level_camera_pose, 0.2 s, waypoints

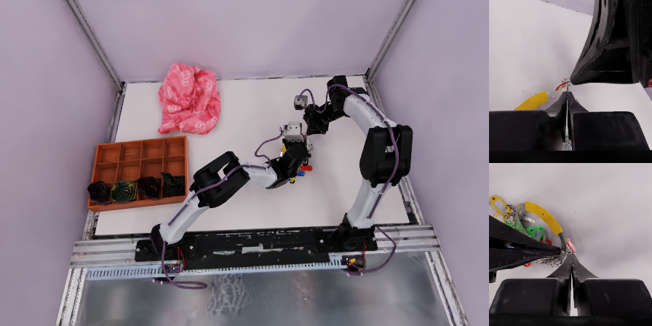R 239 853 582, -58 81 14, 28 3 96, 2. L 223 868 557, 35 15 92, 87 -42 -26, 2. Camera 947, 0 89 47, 100 0 0
R560713395442581514528503596002 L556717389535515592587458474002

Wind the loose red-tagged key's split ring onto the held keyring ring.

R560710397444581518530500595000 L555714390536514592585455473000
